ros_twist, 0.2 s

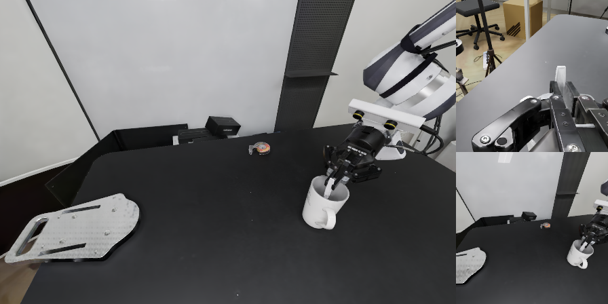R 493 155 156, -42 84 -34, 90 44 -2, 12. Camera 270 463 475, 76 -20 -62, -25 -97 0

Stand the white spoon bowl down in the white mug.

twist: {linear: {x: 0.000, y: 0.002, z: -0.003}, angular: {x: 0.00, y: 0.00, z: 0.00}}
gripper: {position: 0.000}
